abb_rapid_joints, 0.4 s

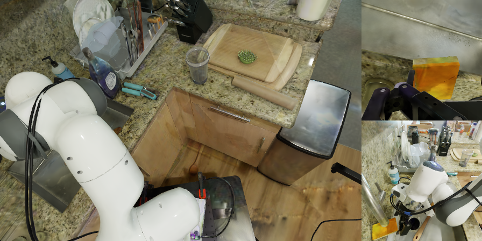R joints 21 42 31 -104 -20 167 -16, 453 605 198, 12 47 -87, -96 27 2, 89. Camera -30 -154 983, 49 7 -87, -12 -98 -15
MoveAbsJ [21.5,42.1,31.2,-104.4,-19.6,166.8,-15.9], vmax, fine, tool0;
g_MoveTo 88.6;

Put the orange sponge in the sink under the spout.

MoveAbsJ [21.3,41.6,31.3,-104.9,-19.7,167.1,-15.8], vmax, fine, tool0;
